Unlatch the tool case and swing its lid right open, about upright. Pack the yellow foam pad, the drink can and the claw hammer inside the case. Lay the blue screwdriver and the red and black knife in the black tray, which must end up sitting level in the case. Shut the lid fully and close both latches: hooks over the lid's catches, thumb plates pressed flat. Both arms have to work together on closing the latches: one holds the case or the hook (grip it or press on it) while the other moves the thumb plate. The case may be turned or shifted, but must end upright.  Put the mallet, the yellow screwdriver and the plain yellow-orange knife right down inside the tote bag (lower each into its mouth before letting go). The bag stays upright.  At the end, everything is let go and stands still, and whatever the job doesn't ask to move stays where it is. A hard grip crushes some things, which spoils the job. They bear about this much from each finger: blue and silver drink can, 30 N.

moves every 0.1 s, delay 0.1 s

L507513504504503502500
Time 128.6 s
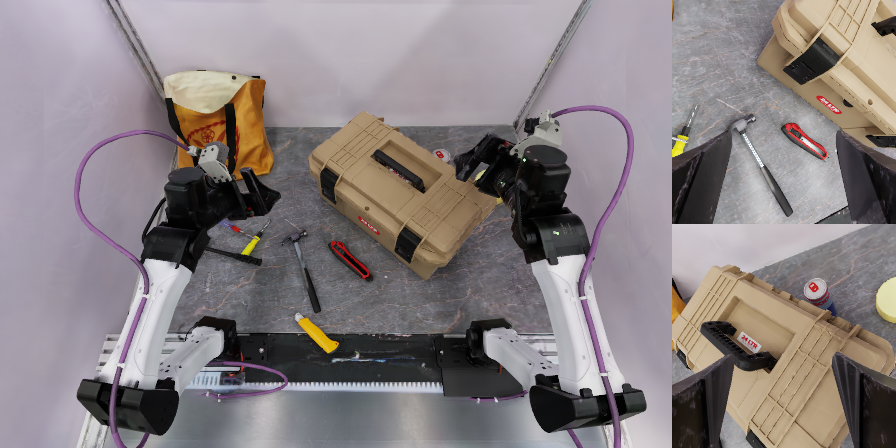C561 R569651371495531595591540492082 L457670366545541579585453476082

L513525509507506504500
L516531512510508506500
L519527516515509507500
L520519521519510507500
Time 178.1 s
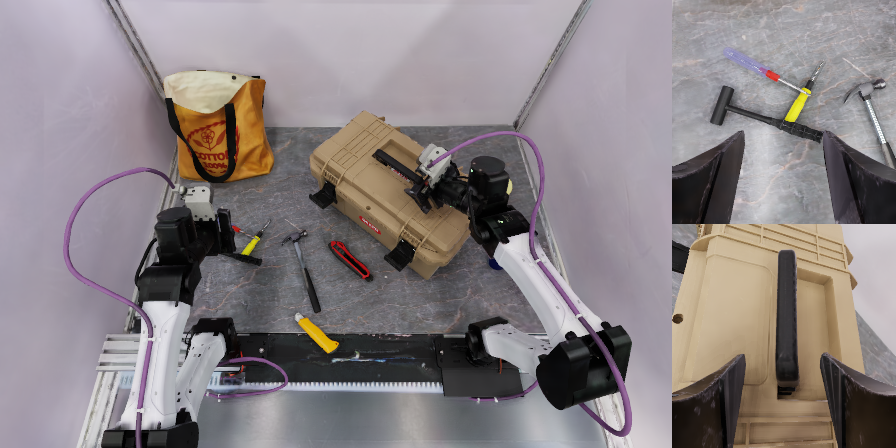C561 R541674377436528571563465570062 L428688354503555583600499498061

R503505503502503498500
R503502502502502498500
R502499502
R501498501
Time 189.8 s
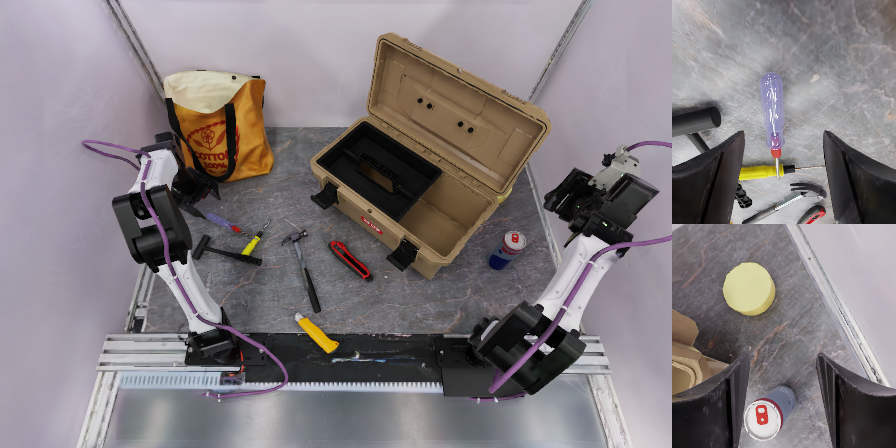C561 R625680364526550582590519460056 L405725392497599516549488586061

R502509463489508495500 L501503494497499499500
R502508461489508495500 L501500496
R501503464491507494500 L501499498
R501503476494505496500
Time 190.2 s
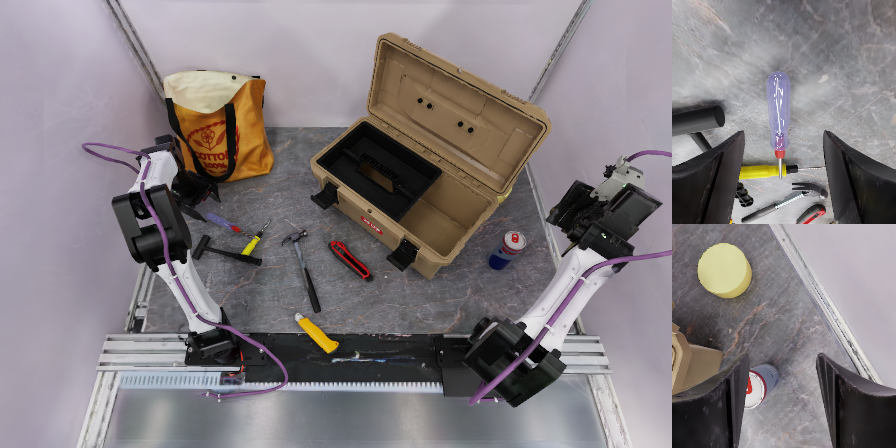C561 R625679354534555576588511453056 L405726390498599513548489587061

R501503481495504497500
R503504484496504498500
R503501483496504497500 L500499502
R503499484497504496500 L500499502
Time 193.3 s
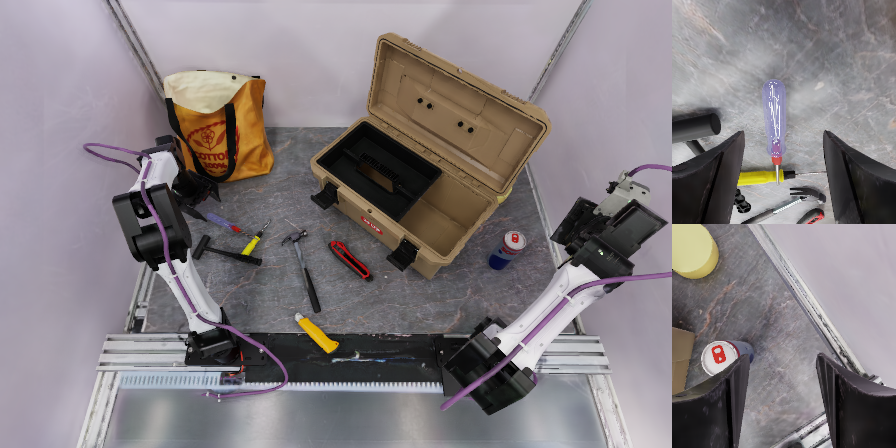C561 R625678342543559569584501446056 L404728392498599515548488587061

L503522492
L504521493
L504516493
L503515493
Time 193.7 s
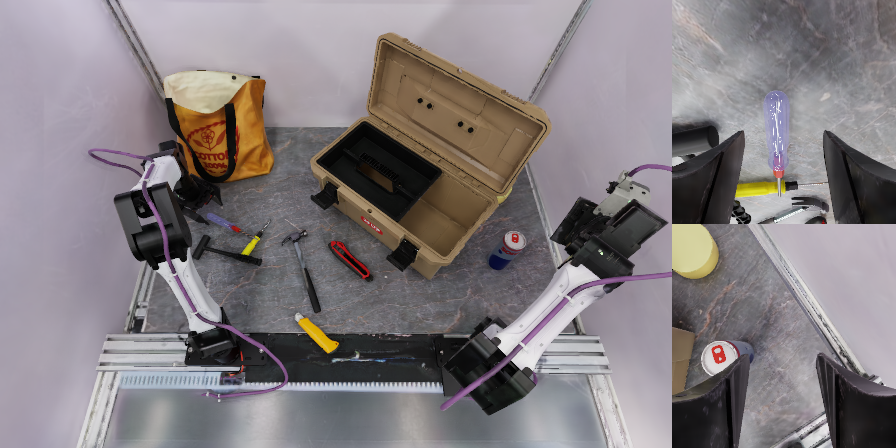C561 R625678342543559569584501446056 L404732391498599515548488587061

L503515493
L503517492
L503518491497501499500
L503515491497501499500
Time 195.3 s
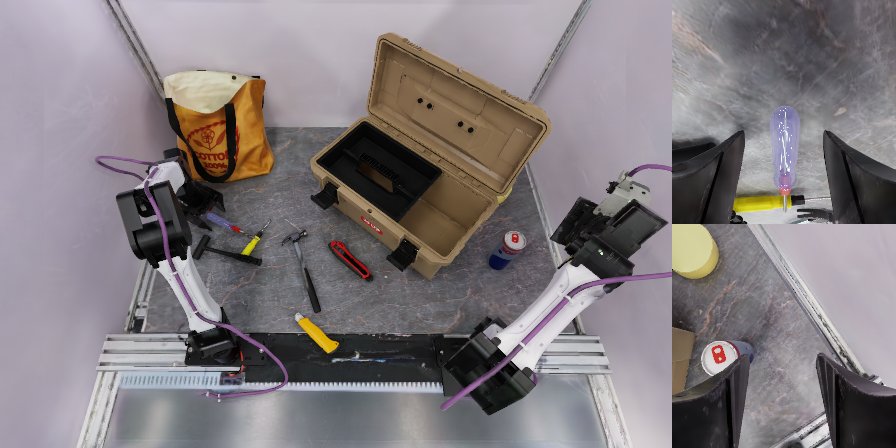C561 R625678342543559569584501446056 L405738389498599513548489587059

L501500500500500500484
L500498501501500500484
L500499501501500500484
L500498501501500500484
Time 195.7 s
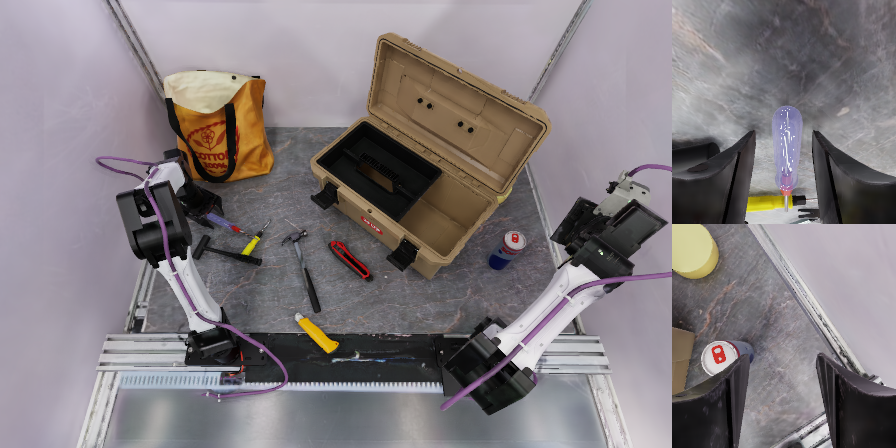C561 R625678342543559569584501446056 L405738389499599513548490587038

L500498501501500500484
L500498502501500500484
L500498502501500500484
L500498501500500500486
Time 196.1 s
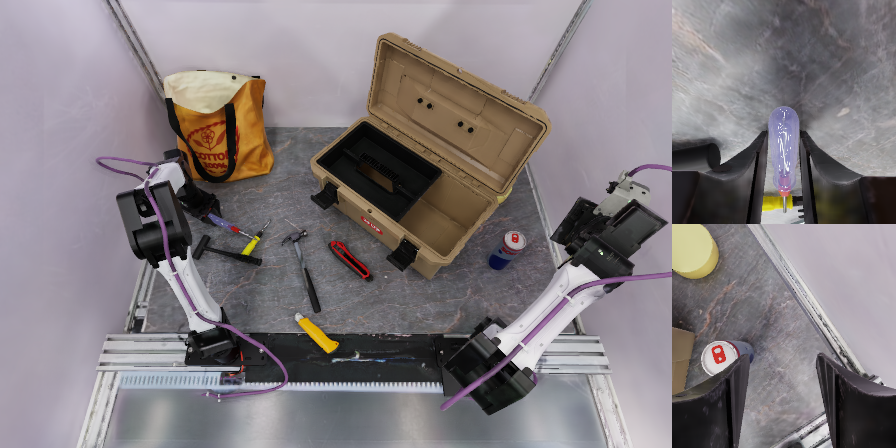C561 R625678342543559569584501446056 L405739389499599513548490587022

L500498501500500500492
L500498501500500500492
L503479501503499498492
L505460500505498496490
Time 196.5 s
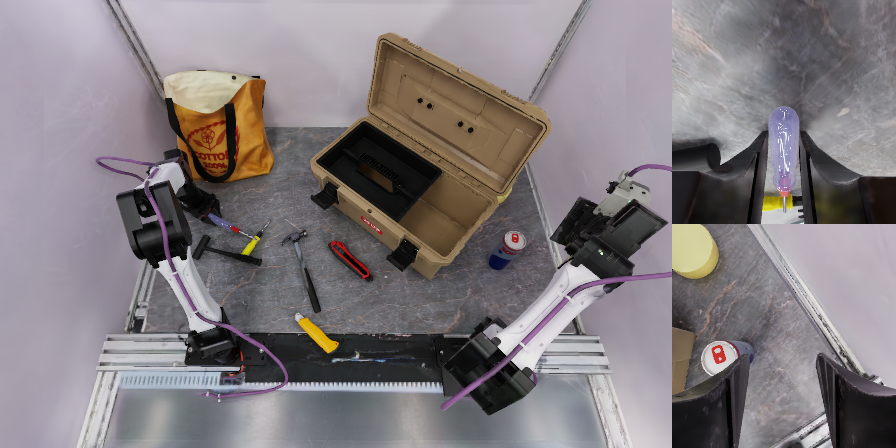C561 R625678342543559569584501446056 L405739389499599513548490587021

L516441498511497492490
L525423499518495489490
L538417499523494487490
L548425494522493484490
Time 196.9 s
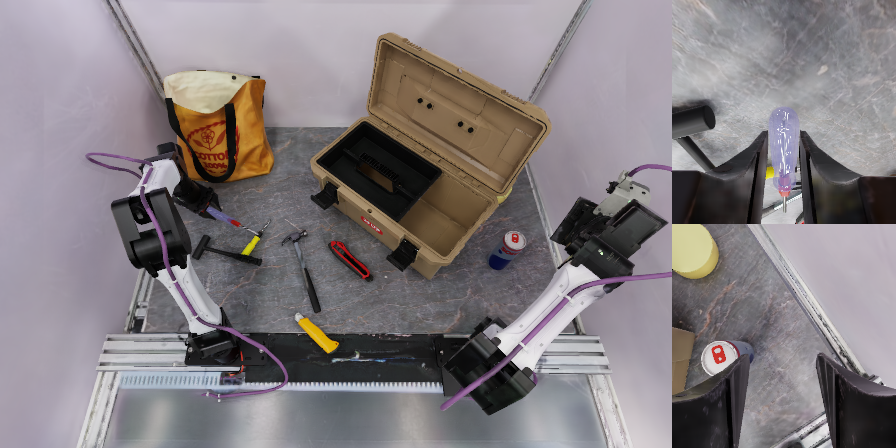C561 R625678342543559569584501446056 L410721389504596526546475585021

L557439490520494482490
L562447493519494481490
L562449497519494482490
L561445502521494483490
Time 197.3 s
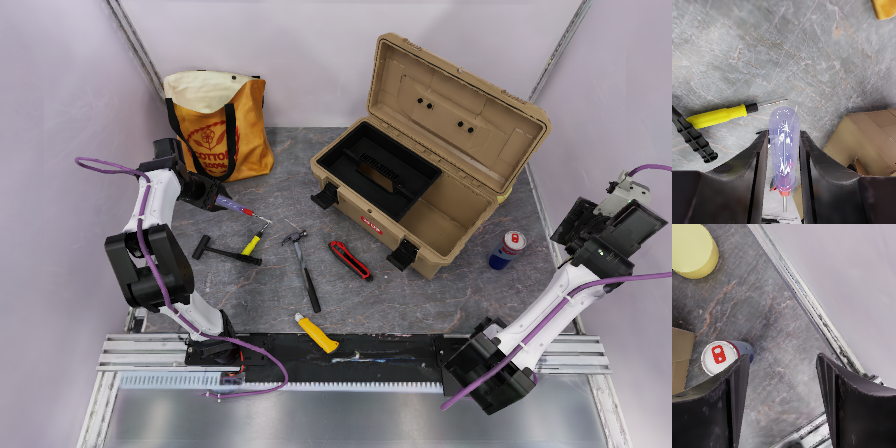C561 R625678342543559569584501446056 L427705384516589543539455580021

L561443507521494485490
L562445508520495486490
L555453511517495489490
L547461513514495491490
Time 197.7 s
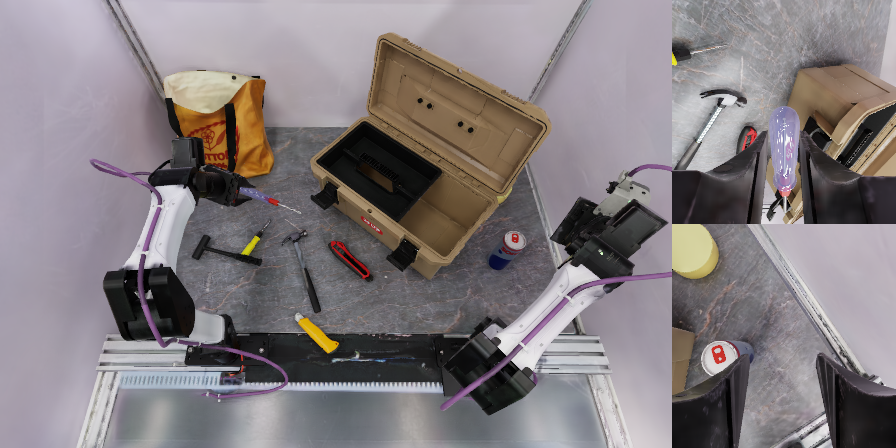C561 R625678342543559569584501446056 L444692384525579556534439571021

L538468515512494494490
L523475515510494496490
L523473518510495497490
L526469522511495498490
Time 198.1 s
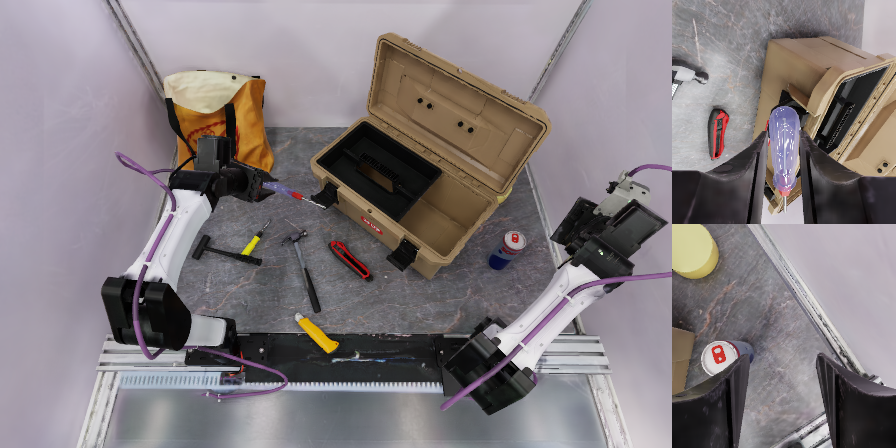C561 R625678342543559569584501446056 L458687384529575560532433567022

L534465526512497499490
L529468525512497499490
L527475528510497500490
L527480530508497502490
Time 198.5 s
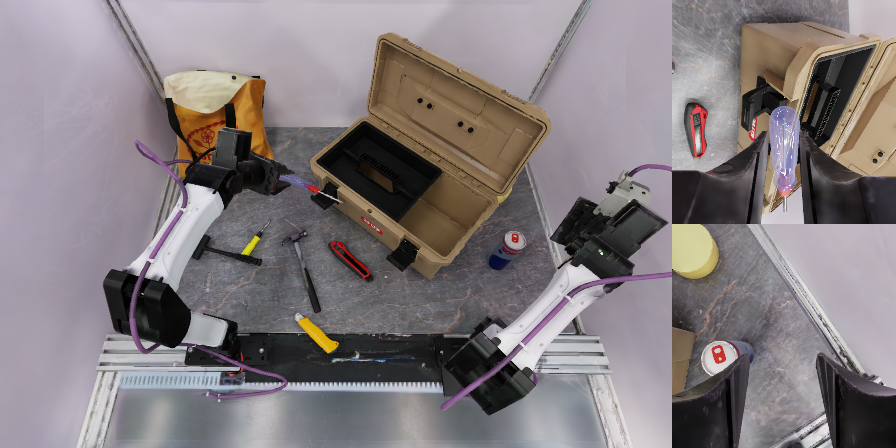C561 R625678342543559569584501446056 L469682386530571563534430563022

L534477534508499504490
L529479528507499502490
L527485526505500504490
L526491525503500507490
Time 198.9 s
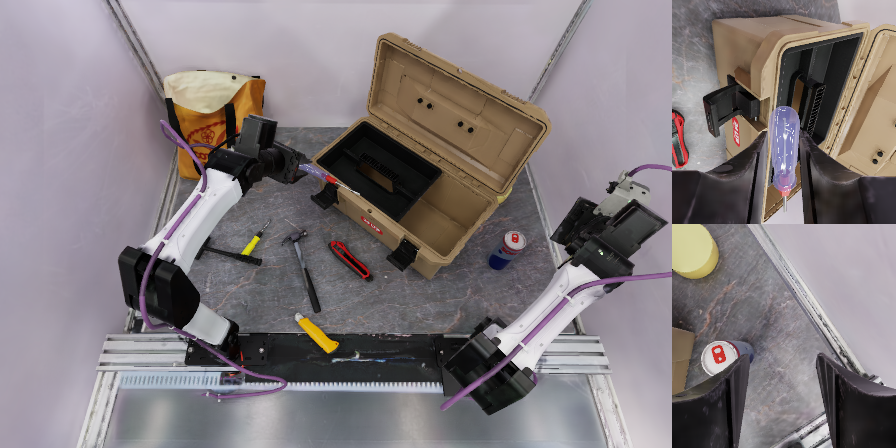C561 R625678342543559569584501446056 L479679392530570565540429558022

L533492530502502510490
L527494523502501508490
L525502519500503511490
L522507518499504514490
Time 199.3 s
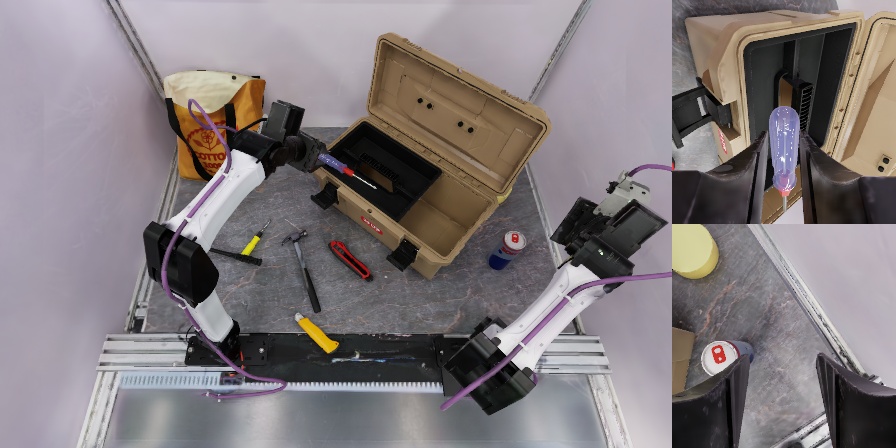C561 R625678342543559569584501446056 L490679398528572563547433557022

L522505520500504514490
L524514517498506517490
L522523511495508521490
L518524509494508523490
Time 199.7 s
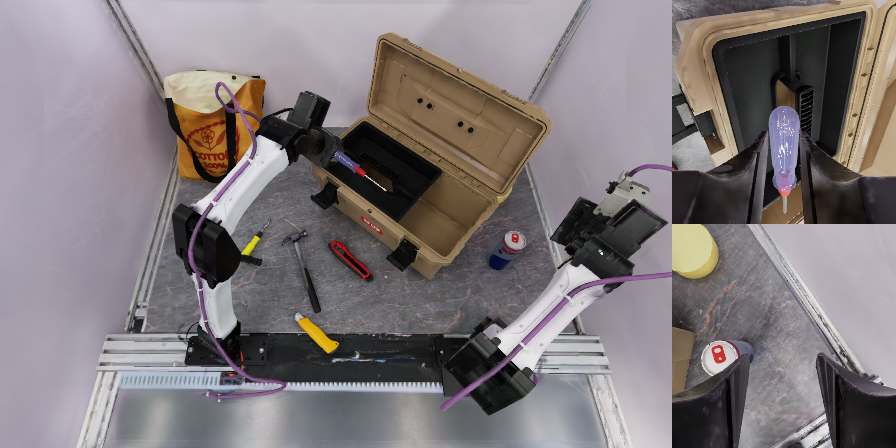C561 R625678342543559569584501446056 L499682402522577559559441555022

L514527506493508524490
L503523500494505519490
L497521497495504516490
L494518496496502513490
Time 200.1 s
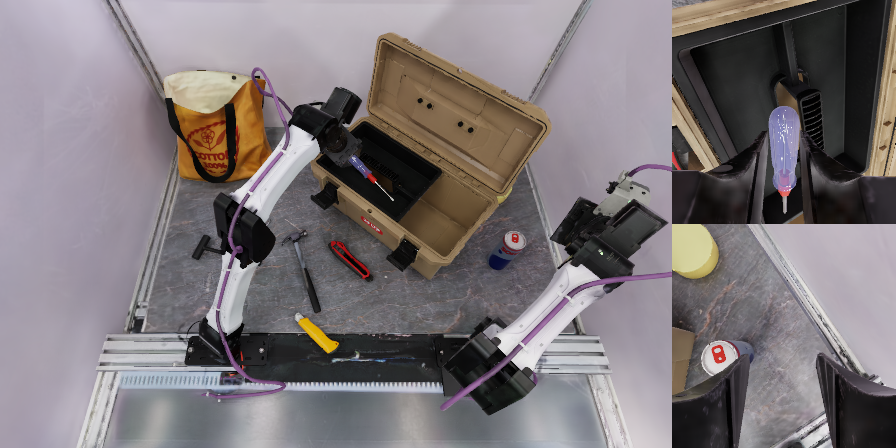C561 R625678342543559569584501446056 L507690404514584552573456552022

L496510501499501510490
L499510504501501507490
L499512504501500505490
L498511505501499504490
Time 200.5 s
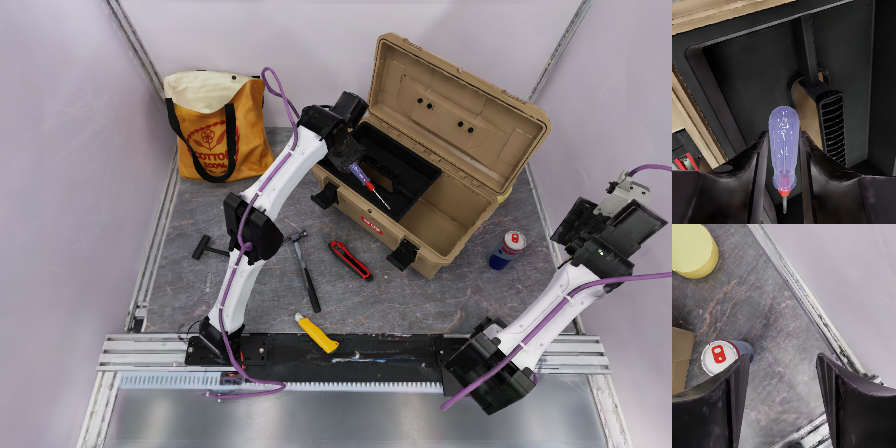C561 R625678342543559569584501446056 L507694403508587549578464551022

L498511507502499503490
L500509508503499502490
L501511508503499502490
L501507509504499501490
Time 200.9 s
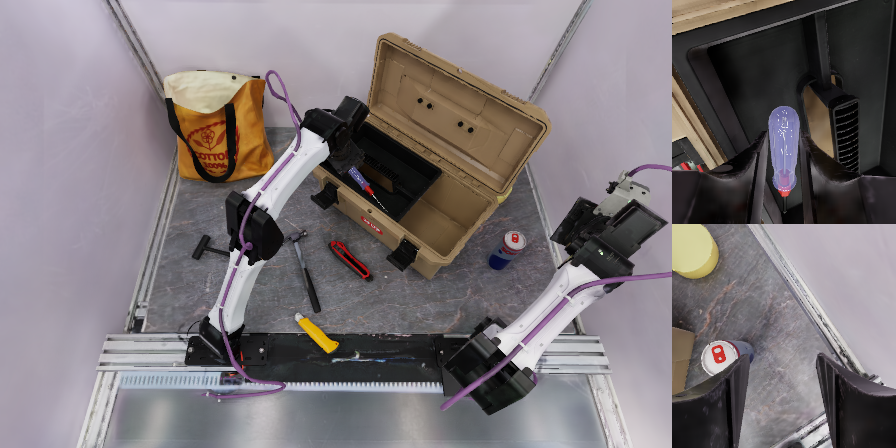C561 R625678342543559569584501446056 L506699402506588546579467552022

L502501509505499500490
L501497509505499500490
L500493508505499500490
L500492508505499500490
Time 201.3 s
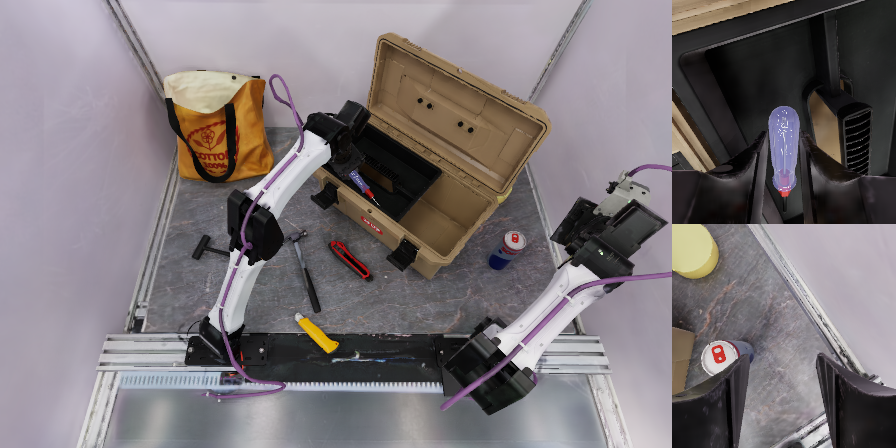C561 R625678342543559569584501446056 L507701403506589546579468552022

L499492508505499500490
L499492508505499500490
L499492507505499500490
L499493506504499500490
L499494504503499500490
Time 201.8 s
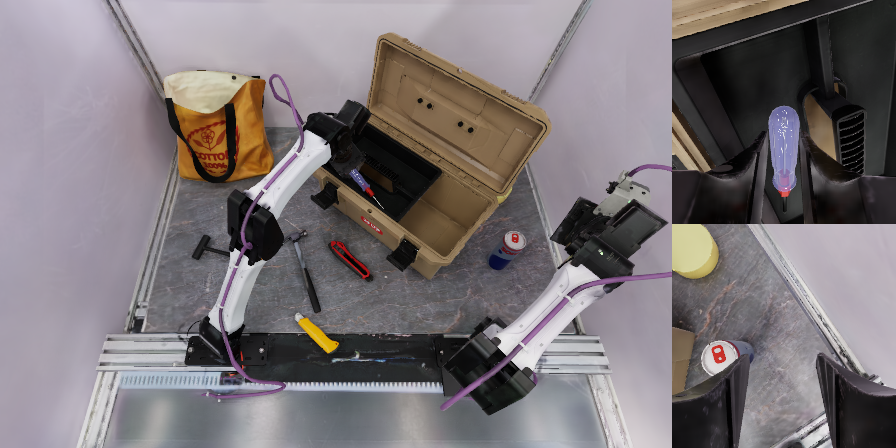C561 R625678342543559569584501446056 L507701404506587548579466551022

L498495502
L498496501
L498496500
L498496500
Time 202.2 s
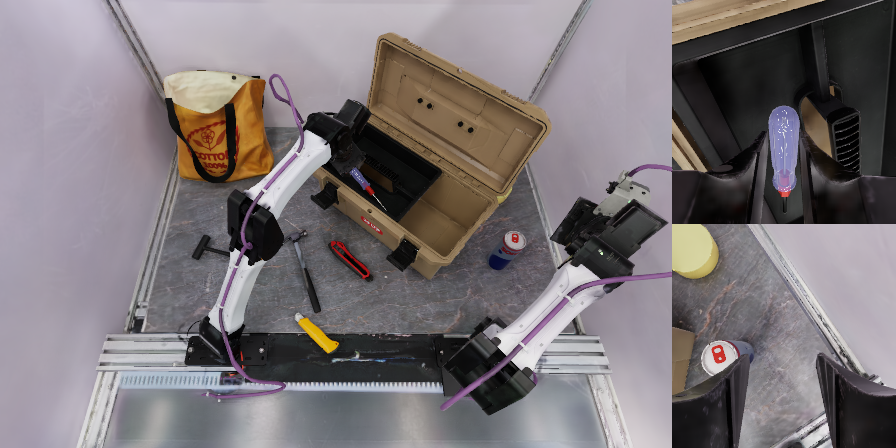C561 R625678342543559569584501446056 L507700405506587549579465551022

L498496499
L499497498
L500498498
L500499498
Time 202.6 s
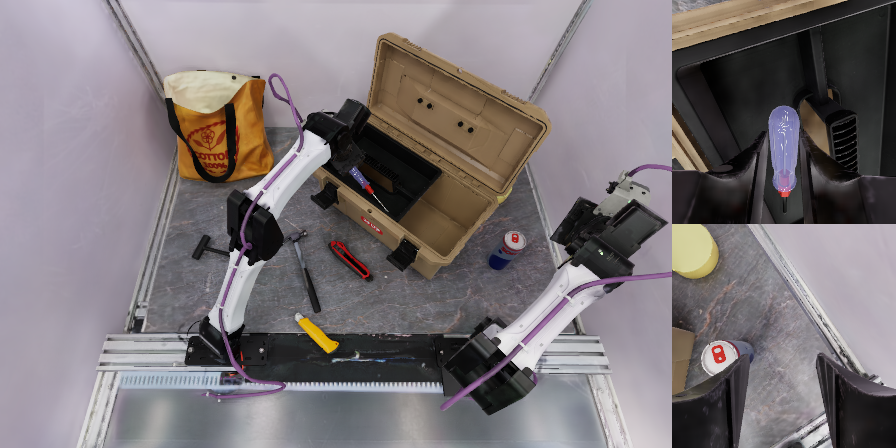C561 R625678342543559569584501446056 L506700405505586551579465551022

L501499497
L501500498
L501500498
L501501498
L501502498
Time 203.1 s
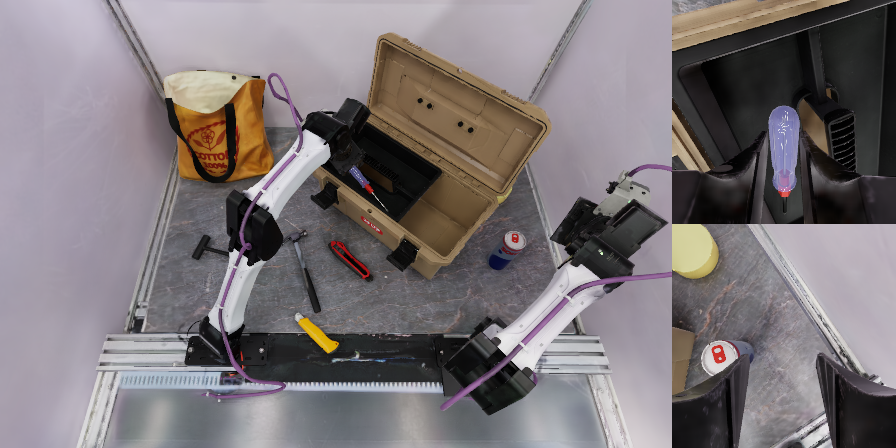C561 R625678342543559569584501446056 L506699405505586551579465551022

L501502498
L501502498
L500502498
L500502499
hold
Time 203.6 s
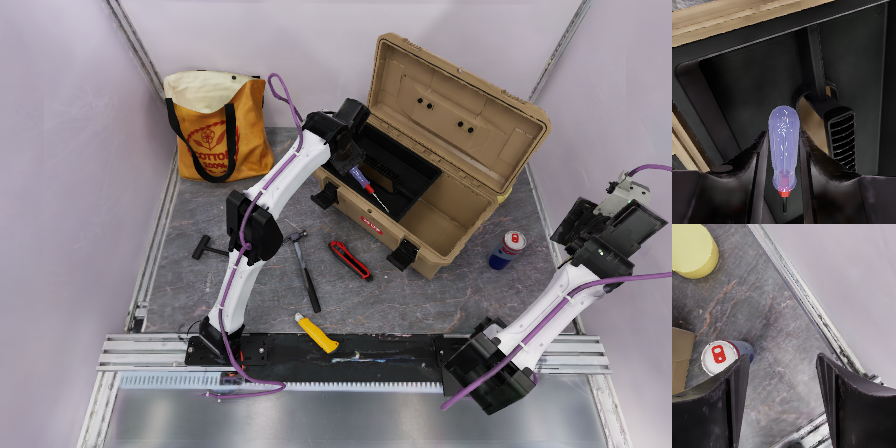C561 R625678342543559569584501446056 L507699405506586550579465551022

hold
hold
hold
L500500500500500500514
L500500500500500500514
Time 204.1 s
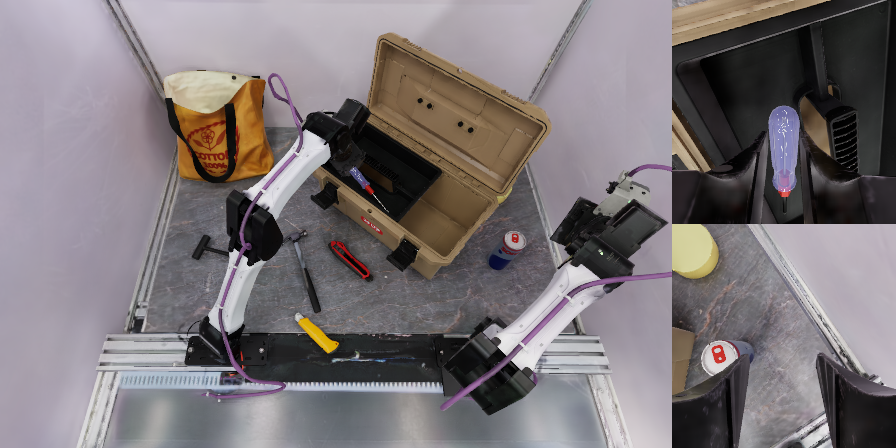C561 R625678342543559569584501446056 L507699405506586550579465551022

L500500500500500500512
hold
hold
hold
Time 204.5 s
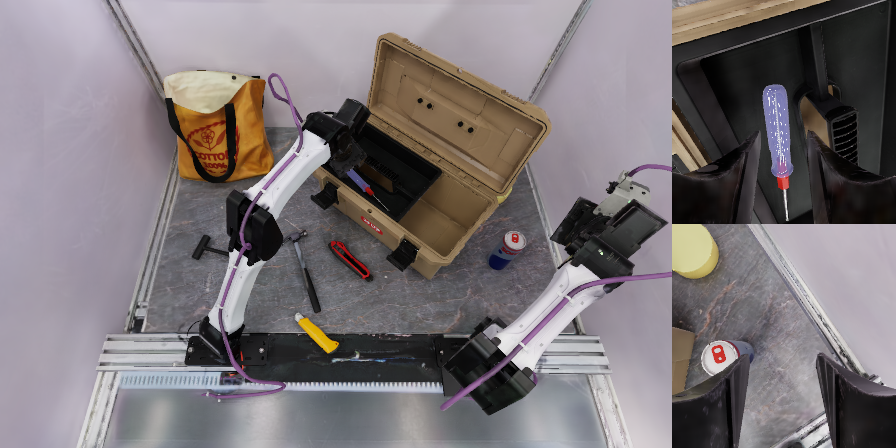C561 R625678342543559569584501446056 L507699405506586550579465551034

hold
L497481496502499499500
L494462491504499498500
L478448486505497497500
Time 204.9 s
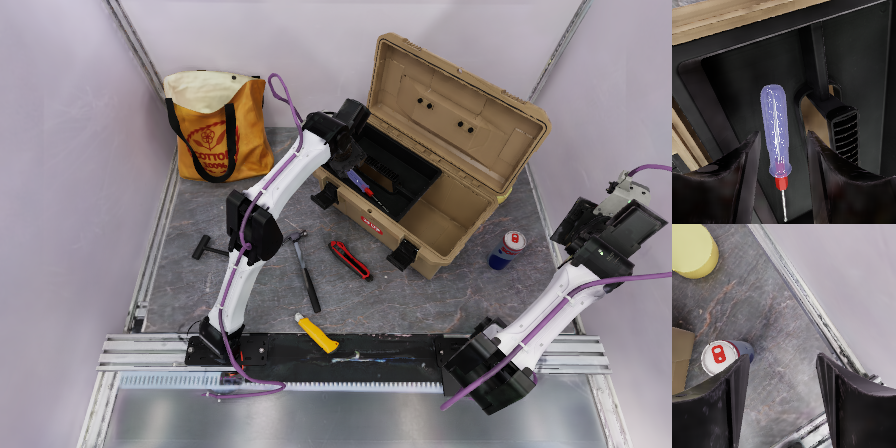C561 R625678342543559569584501446056 L506699404506587550579466551034

L464437482508495495500
L453451480506493495500
L449473481502491497500
L451493490500490497500
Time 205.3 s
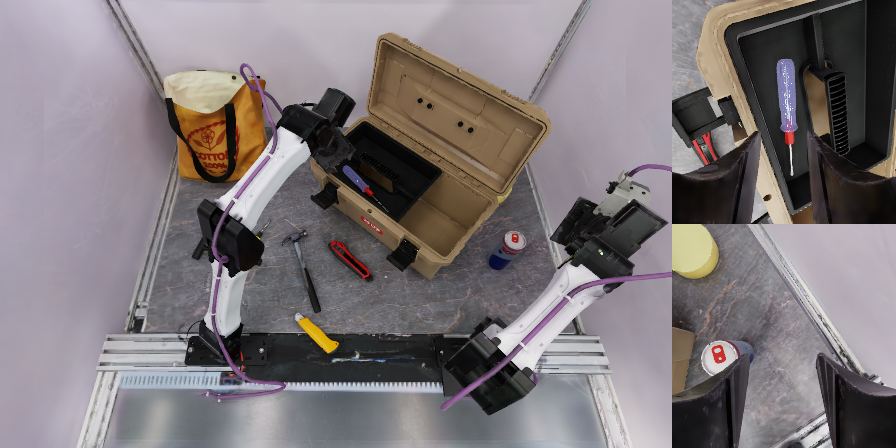C561 R625678342543559569584501446056 L497681396508583555576459551034

L469508499499492498500
L472515498496492498505
L472512496496492497505
L464511492495490497500
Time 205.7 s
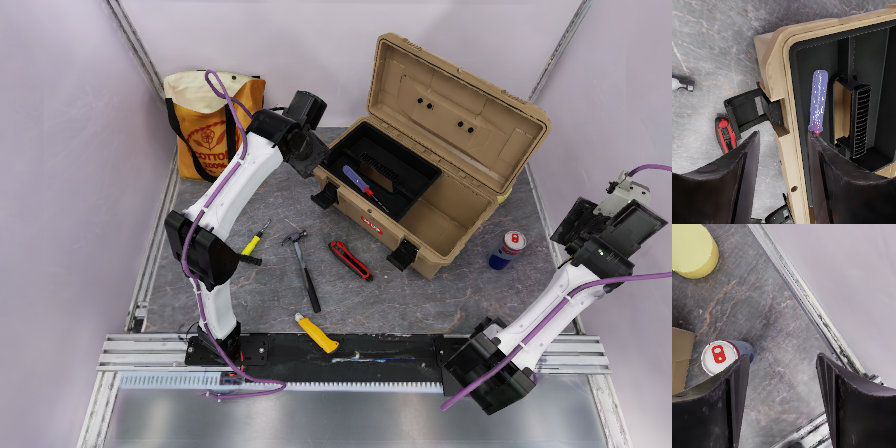C561 R625678342543559569584501446056 L483682392504585552572461558038

L470506494497491497500
L470506494497491497505
L469512492494491498505
L462519489491489498500
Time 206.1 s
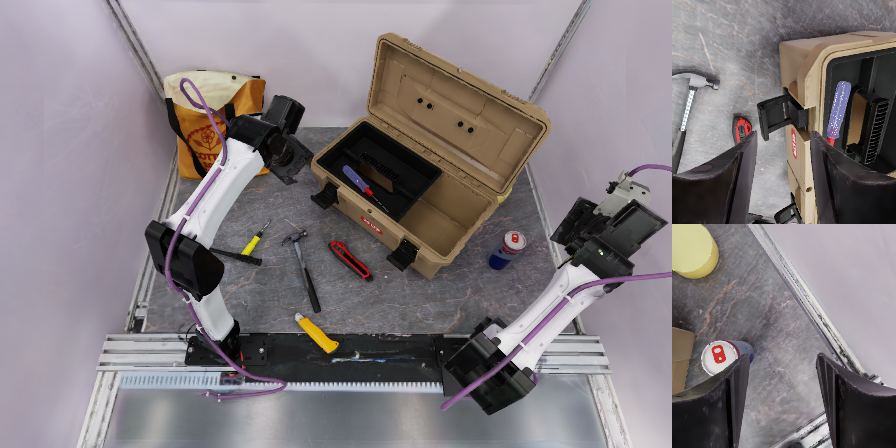C561 R625678342543559569584501446056 L473682388502587550566462564042

L469517493492490499500
L468519489491491499505
L468520487490491499505
L461525484488490499500
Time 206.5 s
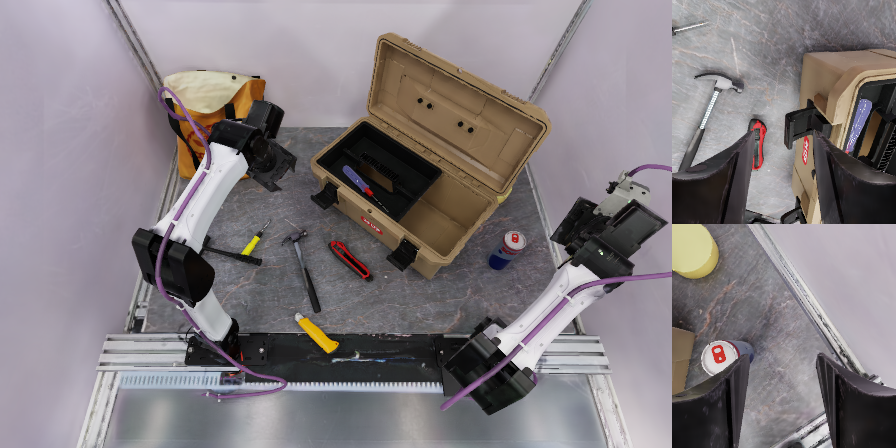C561 R625678342543559569584501446056 L463685385498590544560466572047

L468520488490491500500
L469522487489492500505
L469524486488492500505
L462529483486491500500
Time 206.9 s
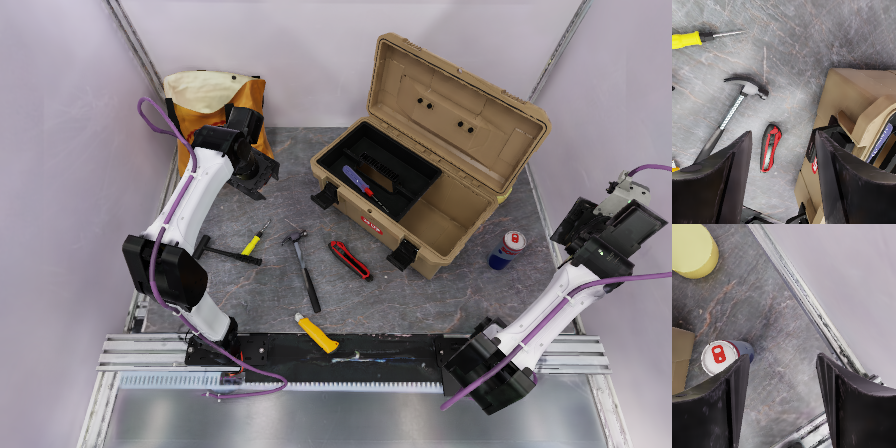C561 R625678342543559569584501446056 L453688382495592538553470579050

L467525485488493500500
L469525484489494500505
L470525484489495500505
L464528483488494500500
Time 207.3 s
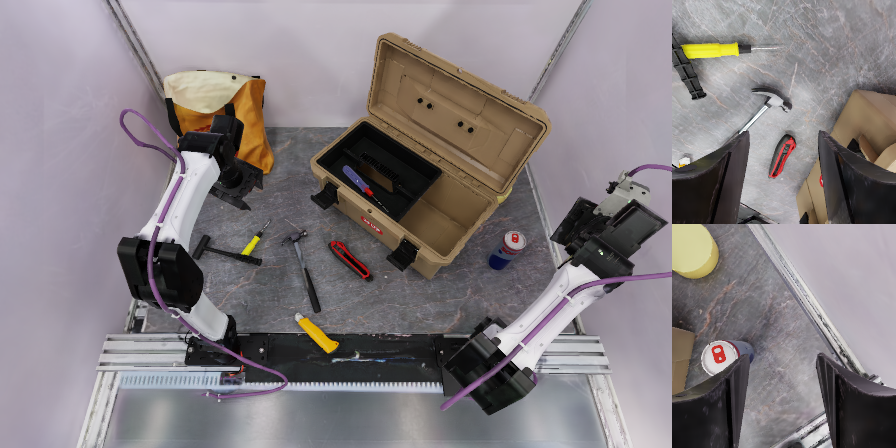C561 R625678342543559569584501446056 L442695378492596528545479587055

L470524487489495500500
L470526487489496500500
L470527486490497500500
L464533483488496500500
